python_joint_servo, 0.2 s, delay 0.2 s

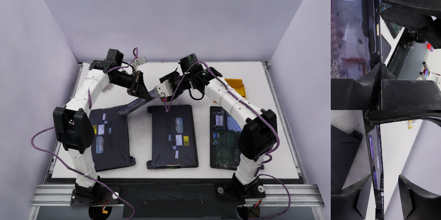R joints 30 102 96 -41 -31 -88, 394 -13 242, 25 74 -62, 66 34 67, 46. L joints -16 114 107 -62 59 5, 353 61 233, -4 -87 -49, -52 -40 76, 3. Camera -165 -11 950, 53 0 -85, -4 -100 -3
right.servo_j([0.518, 1.785, 1.669, -0.707, -0.540, -1.528])
right.gripper.move(0.046)
left.servo_j([-0.272, 1.985, 1.864, -1.078, 1.027, 0.084])
left.gripper.move(0.003)

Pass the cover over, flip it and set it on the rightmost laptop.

right.servo_j([0.533, 1.814, 1.629, -0.721, -0.576, -1.528])
left.servo_j([-0.281, 1.975, 1.865, -1.052, 1.130, 0.078])
left.gripper.move(0.000)
